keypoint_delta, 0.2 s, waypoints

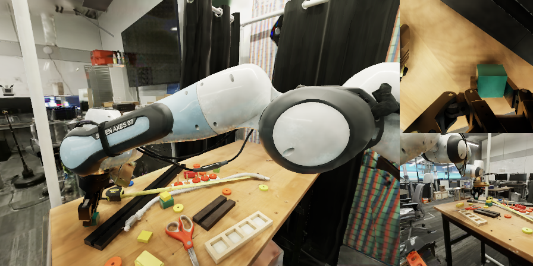R -348 369 427, -25 97 -5, 24 1 -97, 32. Camera 395, -1 24 97, 100 3 0

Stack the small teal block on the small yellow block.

R525441507511501468496500530
